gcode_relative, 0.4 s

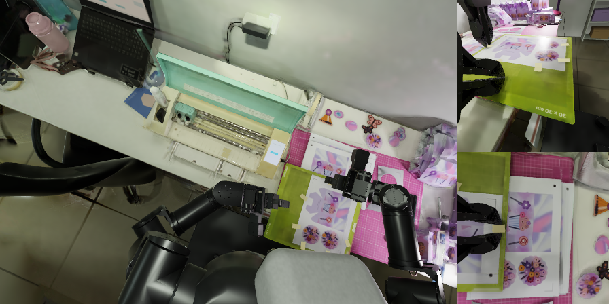R 441 -219 25, 20 2 -98, 10 -100 0, 17. L 281 -76 17, 17 -69 -70, -16 68 -71, 0. Camera 167 146 1051, 22 8 -97, 36 -93 0

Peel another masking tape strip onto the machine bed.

T1 G91 G1 X-2.3 Y0.8 Z26.9 A0.0 B0.2 C0.1 S13.1
T2 G91 G1 X-0.9 Y2.1 Z-3.7
